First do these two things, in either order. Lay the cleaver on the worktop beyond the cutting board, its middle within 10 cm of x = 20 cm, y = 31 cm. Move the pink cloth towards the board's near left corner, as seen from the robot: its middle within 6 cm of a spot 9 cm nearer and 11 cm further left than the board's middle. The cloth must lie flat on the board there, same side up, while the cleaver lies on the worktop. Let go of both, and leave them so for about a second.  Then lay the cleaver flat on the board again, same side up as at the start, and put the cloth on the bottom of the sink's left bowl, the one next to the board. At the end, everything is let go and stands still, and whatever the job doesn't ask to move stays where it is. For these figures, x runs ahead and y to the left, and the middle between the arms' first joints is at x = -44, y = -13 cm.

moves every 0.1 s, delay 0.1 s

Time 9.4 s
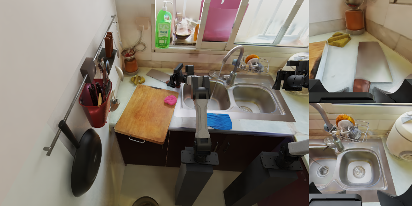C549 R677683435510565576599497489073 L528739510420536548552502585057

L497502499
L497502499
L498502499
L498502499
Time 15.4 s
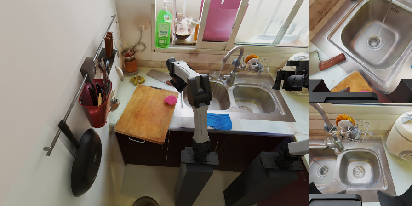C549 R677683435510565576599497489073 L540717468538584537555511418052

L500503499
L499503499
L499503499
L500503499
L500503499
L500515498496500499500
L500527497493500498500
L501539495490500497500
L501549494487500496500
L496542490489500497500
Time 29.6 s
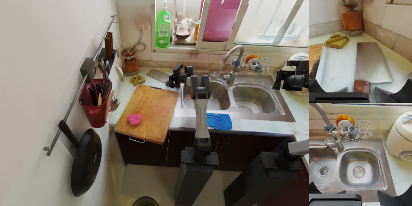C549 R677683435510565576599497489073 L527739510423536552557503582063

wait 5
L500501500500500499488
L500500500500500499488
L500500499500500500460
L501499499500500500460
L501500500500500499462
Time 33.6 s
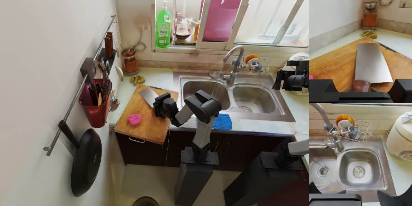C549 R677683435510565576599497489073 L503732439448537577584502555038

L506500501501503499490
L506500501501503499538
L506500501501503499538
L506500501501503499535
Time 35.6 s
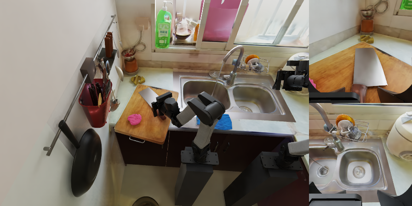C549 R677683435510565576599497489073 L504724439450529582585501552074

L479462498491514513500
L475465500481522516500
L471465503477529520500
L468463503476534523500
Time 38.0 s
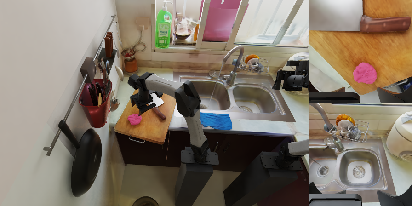C549 R677683435510565576599497489073 L473713421488599512554517417074

L495498503
L497499501
L498499502
L498499502
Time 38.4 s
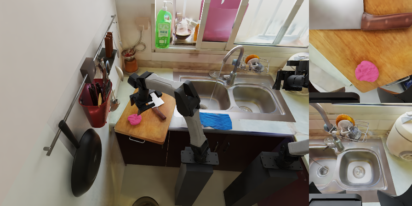C549 R677683435510565576599497489073 L472712421487598511552517416074

hold
hold
hold
hold
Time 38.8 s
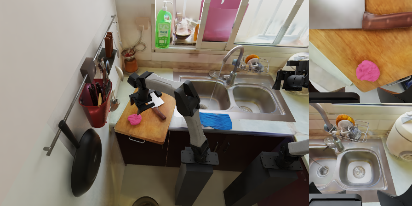C549 R677683435510565576599497489073 L471712421486598512552517416074

L497511497498504498500
L493521494495508496500
L492530491493509494500
L491532489493510494500
L494528488494506494500
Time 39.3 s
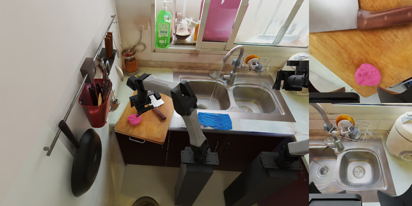C549 R677683435510565576599497489073 L470720421492599507545510411074

L497525490495503494500
L500525492496501494500
L501526492496500494500
L501522492496500495500
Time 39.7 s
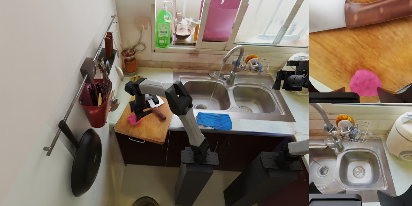C549 R677683435510565576599497489073 L470728420497600502542503409074

L502520492497499495500
L502517493498499495500
L502515493498499495500
L502513494499499496500
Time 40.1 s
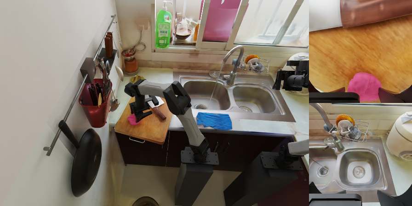C549 R677683435510565576599497489073 L470730419498600500542501409074

L502513494499499496500
L502513494499499496500
L502513494499499496500
L502512494499499496500
L502511495499499497500
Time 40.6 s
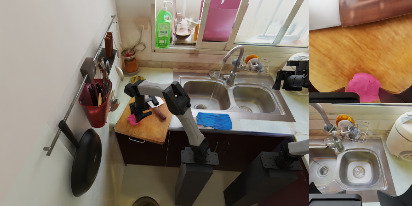C549 R677683435510565576599497489073 L469731418499600499543499410074

L503509496
L503507497
L503506498
L503503499
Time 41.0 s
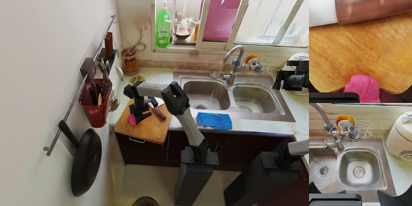C549 R677683435510565576599497489073 L469733417500600498543498410074

L503501500
L503501500
L503500500
L502500500
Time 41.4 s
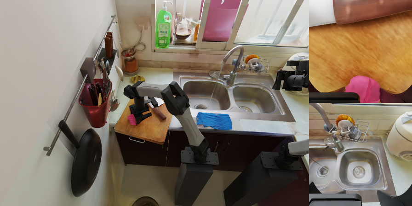C549 R677683435510565576599497489073 L470734417501600497543497410074

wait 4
L501499501
L501499500
hold
hold
L502499501501500499460
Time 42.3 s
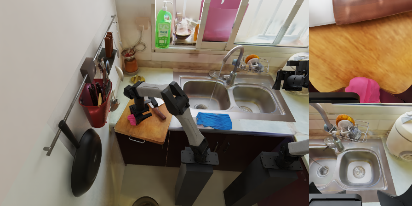C549 R677683435510565576599497489073 L470734417501600498543497410074

L501499501501500500460
L502498498499500499460
L503498495498499499460
L500500500500500500471
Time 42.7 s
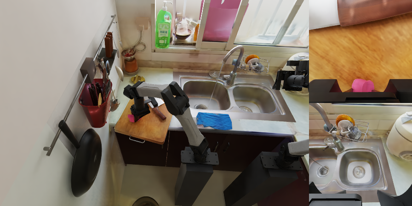C549 R677683435510565576599497489073 L469734419501600501542500409030

L500500500500500500472
L501500499500500500472
hold
hold
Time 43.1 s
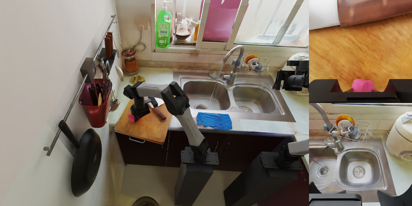C549 R677683435510565576599497489073 L469734419501600501542500409029

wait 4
L500489500501500502490
L499478501503500504490
L497462502506500507490
L495446504508500511490
L492441505509499512490
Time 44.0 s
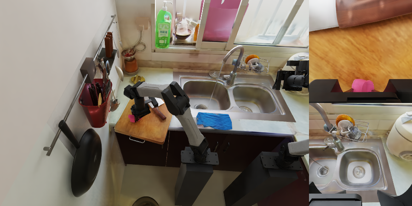C549 R677683435510565576599497489073 L470732419501600502542502409029

L491442505509499513490
L492456504506499510490
L493467502504499508490
L493473502503499507490
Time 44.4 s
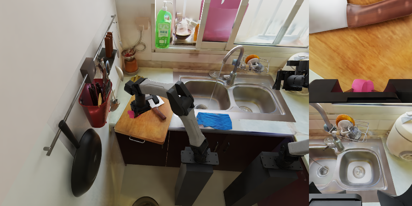C549 R677683435510565576599497489073 L469724420495600507541508409029

L494473502503499507490
L494473502503499507490
L493473502503499507490
L494475502503499506490
L495480502503499505490
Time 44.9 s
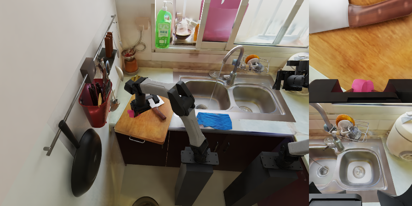C549 R677683435510565576599497489073 L469721420493599509541511409028

L495487502502500504490
L496493501
L496497501
L497498501
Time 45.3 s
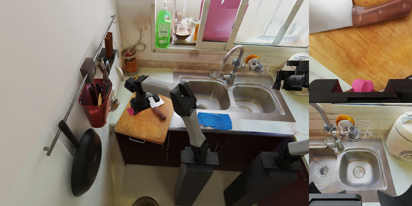C549 R677683435510565576599497489073 L469718420491599511541514410028

L497499500
hold
hold
hold
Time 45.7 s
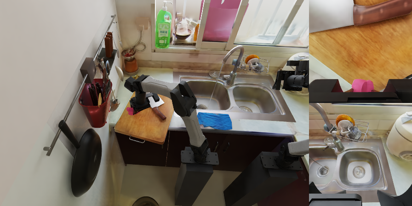C549 R677683435510565576599497489073 L468717420490599511541514410028

hold
L506501503500499499490
L512501506
L531501516501496498490
L550501525501494497490
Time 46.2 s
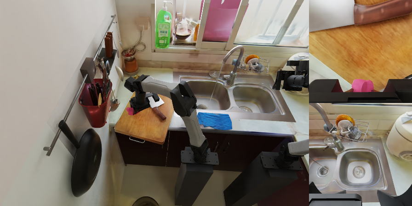C549 R677683435510565576599497489073 L469717421489599511543515411028

L571503534501492494490
L579506535501490493490
L581508532501487492490
L581509528501485492490
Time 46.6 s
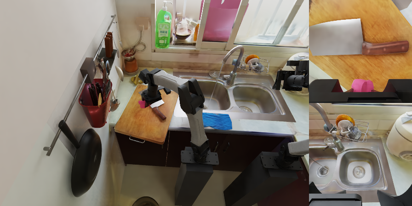C549 R677683435510565576599497489073 L491715436491599513546516413028

L580508528501484492490
L580508527500484492490
L579508527500484493490
L578507529500484493490
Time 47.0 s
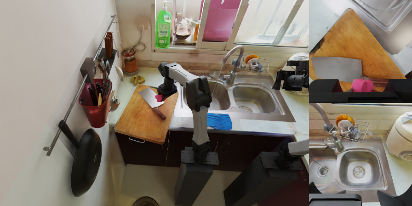C549 R677683435510565576599497489073 L517716447495599515555515418028

L576506531500484493490
L575510532499484493490
L576516530497484492490
L576519530496484493490
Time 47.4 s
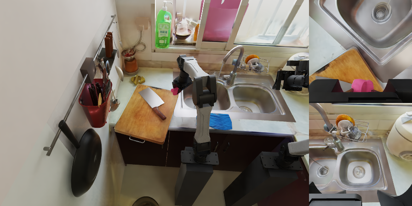C549 R677683435510565576599497489073 L541713460499598520564517425028

L574527528496484493490
L572536526496484494490
L560553517492487495490
L550565511489490497490
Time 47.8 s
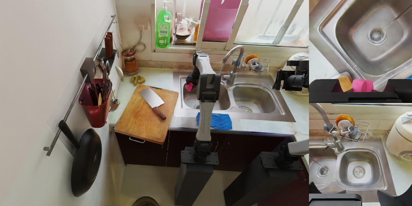C549 R677683435510565576599497489073 L564718471502598521573513433028

L537576503487493499490
L530580499487496500490
L526581495487497500490
L524581494487498501490
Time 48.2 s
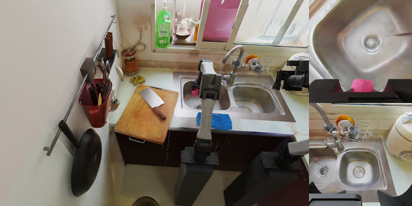C549 R677683435510565576599497489073 L574740474502599512576506436028

L520580493488499501490
L516579493489500501490
L511576491490500501490
L508573491491500501490
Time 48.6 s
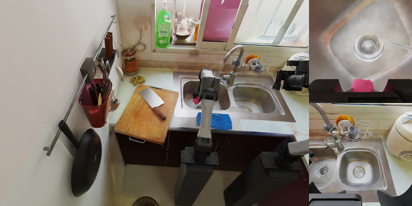C549 R677683435510565576599497489073 L578762475501600504577502436028

L507563489492500501490
L507553488493500500490
L507543488494501500490
L507538490495501500490
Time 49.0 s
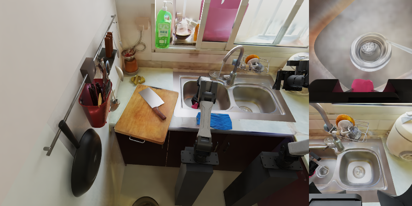C549 R677683435510565576599497489073 L578776475501600501577500437028

L507530489495501500490
L506525487495501500490
L506521486495501500540
L506519487495501500540
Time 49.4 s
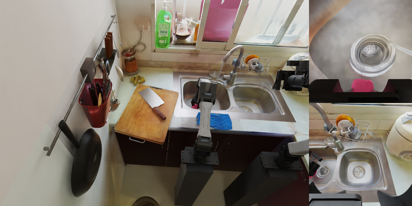C549 R677683435510565576599497489073 L578779476501600502577501437031

L506519485494501500540
L506519485494501500522
L505518485495501500500
L503513488496500500500
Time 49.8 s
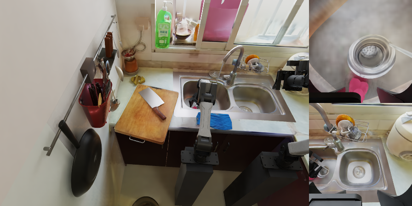C549 R677683435510565576599497489073 L579782474500600499577499436073

L501506492497500500500
L500504494
L499504494
L499503495
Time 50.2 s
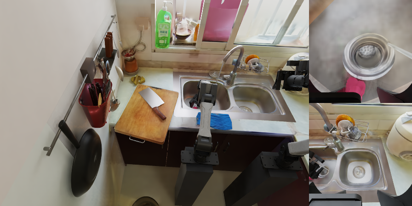C549 R677683435510565576599497489073 L580782473500600499577499436073

L499502496
L499502497
L499502498
L499501498
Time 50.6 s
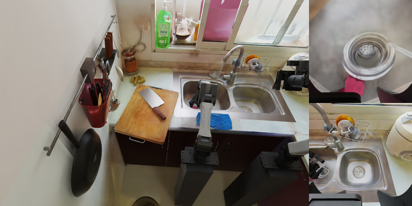C549 R677683435510565576599497489073 L580783473500600498577499436073

hold
hold
hold
L501491505502500499500
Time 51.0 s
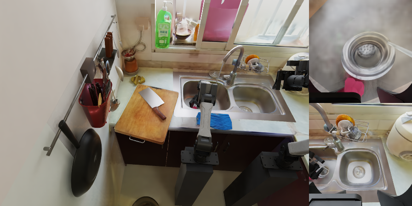C549 R677683435510565576599497489073 L580783472500600498577499436073

L502483510504500499500
L502471515507500498500
L503459519509500498500
L502437515509500498500
L502415515511500498500
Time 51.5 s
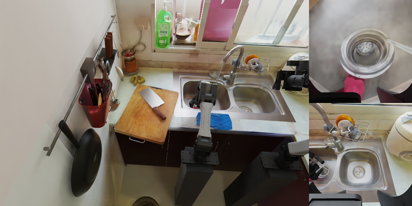C549 R677683435510565576599497489073 L579781470500600496577498436073

L500397515514500497500
L499391515516500497500
L497393513517500497500
L494399510517500498500
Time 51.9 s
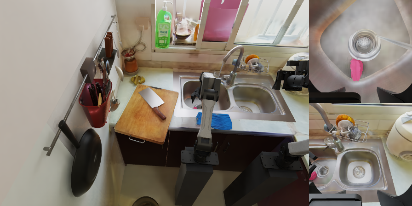C549 R677683435510565576599497489073 L579754471501600504577502436073

L493412507516500498500
L492422506515500498500
L492439506512500499500
L492452505510500499500
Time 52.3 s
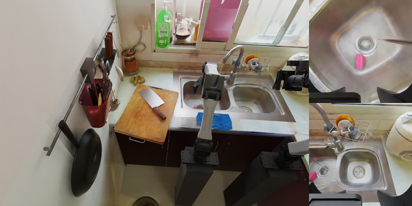C549 R677683435510565576599497489073 L579733471503599514577507437073

L493466506508500499500
L494471507507500500500
L494472507507501500500
L495472508508501499500
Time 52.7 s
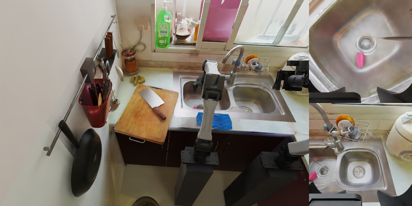C549 R677683435510565576599497489073 L578732470503599513577506437073

L495472510509501499500
L495472510509501499500
L496475509508500499500
L498482506505500500500
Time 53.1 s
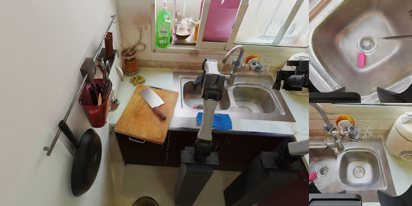C549 R677683435510565576599497489073 L577727471504598518577509437073

L499492504
L500499503
L500500502
hold
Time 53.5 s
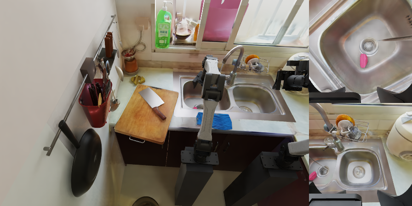C549 R677683435510565576599497489073 L577725472504598521577510437073

hold
hold
L500503499
L500504499
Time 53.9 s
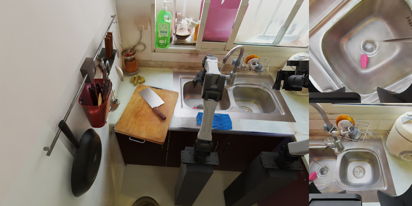C549 R677683435510565576599497489073 L577724473504598521577511437073

L500504499
L501504500
L501504499
L500504500
L500504499
L500504499
L501504499
L500504499
L500503500
hold
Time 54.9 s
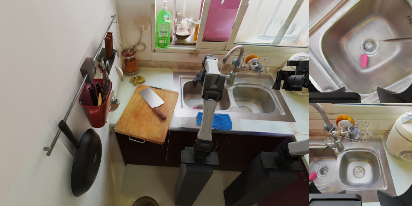C549 R677683435510565576599497489073 L577725473504598521577511437073

hold
hold
hold
hold
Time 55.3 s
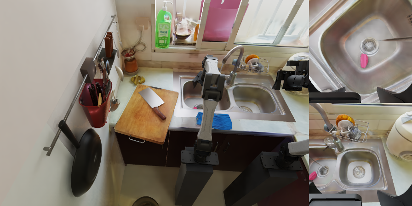C549 R677683435510565576599497489073 L577725473503598520577510437073

done
